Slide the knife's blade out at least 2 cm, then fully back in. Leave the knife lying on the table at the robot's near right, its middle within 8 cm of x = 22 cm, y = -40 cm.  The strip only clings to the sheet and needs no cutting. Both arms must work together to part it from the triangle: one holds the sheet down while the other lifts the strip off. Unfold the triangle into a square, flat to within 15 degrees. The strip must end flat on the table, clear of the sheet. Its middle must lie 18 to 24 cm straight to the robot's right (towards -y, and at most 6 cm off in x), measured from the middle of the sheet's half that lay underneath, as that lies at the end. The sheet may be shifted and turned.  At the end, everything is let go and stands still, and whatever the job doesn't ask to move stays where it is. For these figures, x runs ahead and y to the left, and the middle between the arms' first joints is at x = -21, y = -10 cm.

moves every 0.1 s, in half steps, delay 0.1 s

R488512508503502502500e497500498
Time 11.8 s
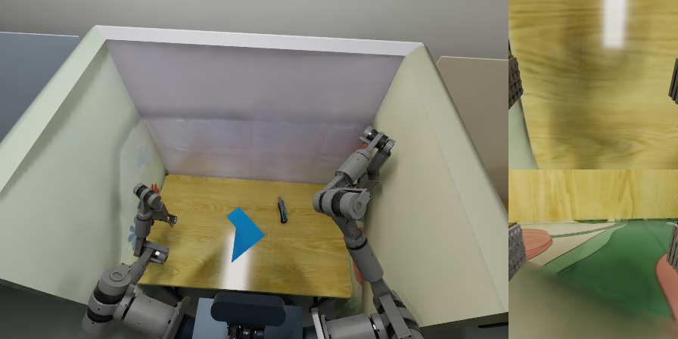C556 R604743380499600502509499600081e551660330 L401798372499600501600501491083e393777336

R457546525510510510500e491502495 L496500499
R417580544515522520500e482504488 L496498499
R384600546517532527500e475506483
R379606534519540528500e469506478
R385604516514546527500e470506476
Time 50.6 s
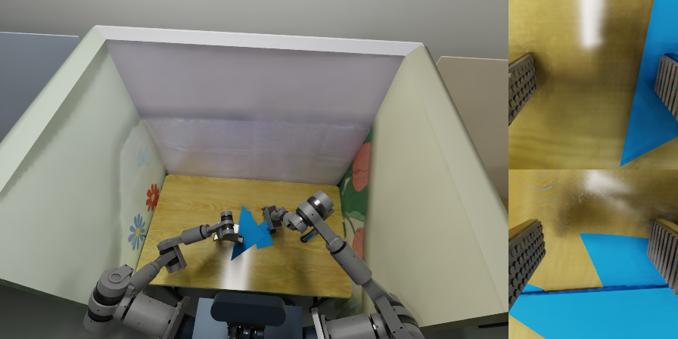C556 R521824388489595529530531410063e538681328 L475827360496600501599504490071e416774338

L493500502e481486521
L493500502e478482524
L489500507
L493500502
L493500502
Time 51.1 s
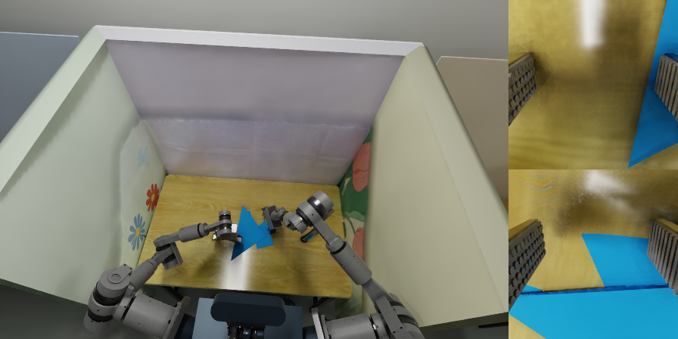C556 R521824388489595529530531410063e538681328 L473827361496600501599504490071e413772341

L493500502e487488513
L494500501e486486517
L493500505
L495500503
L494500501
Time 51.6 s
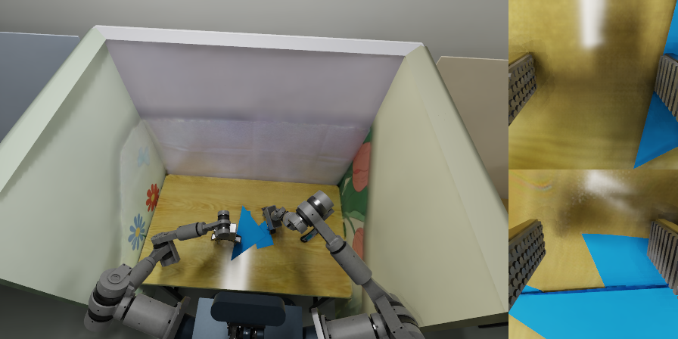C556 R521824388489595529530531410063e538681328 L472827361496600501599504490071e410770343

L493500502
L493500502e488490511
L493500502e488488511
L495500503
hold
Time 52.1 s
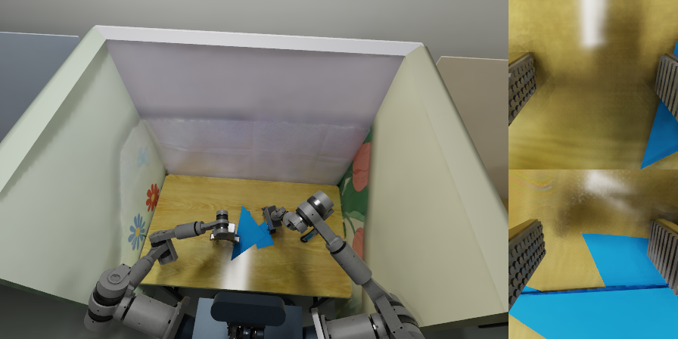C556 R521824388489595529530531410063e538681328 L471827361496600501599504490071e410769345

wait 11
L524492502500506500500e524490509
L570476502500514500500e565470521
L580470502503514500500e573466520
R500504497 L546484501501506498500e539482508
L512494502
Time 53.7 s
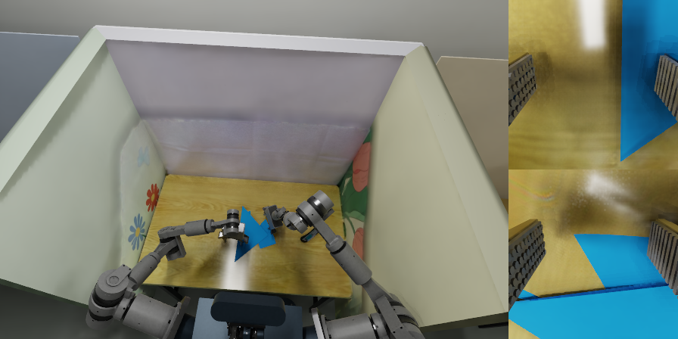C556 R523824388490595530531531410063e538681328 L482823361495600501598505482071e418765347

hold
hold
hold
L502508501e501504496
L502526501e499512489
L501528498e497514488
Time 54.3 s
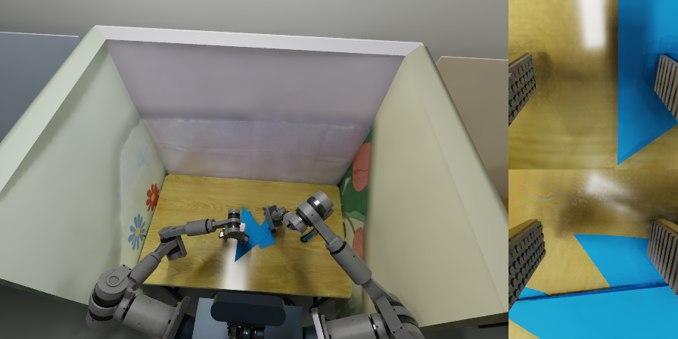C556 R523824388490595530531531410063e538681328 L482825362495600501598505483071e419765347

L500514497e499508494
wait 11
Le500500500
L500504500e500500500
L500504500e500500500
Le501500498
hold
hold
hold
hold
hold
R500486497497494500500e504488498
R499454492497484498500e511458493
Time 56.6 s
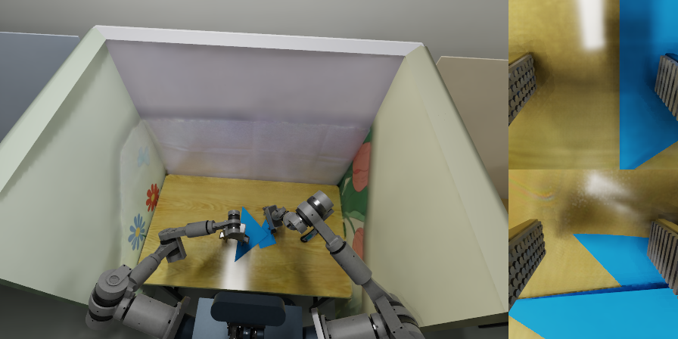C556 R522823387490596528533530410063e538679328 L482827362495600501598505482071e418766346

R504430488497478495500e514436486
R504442488497482495500e511448486
R502472497498494499500e506476492
R500492503
hold
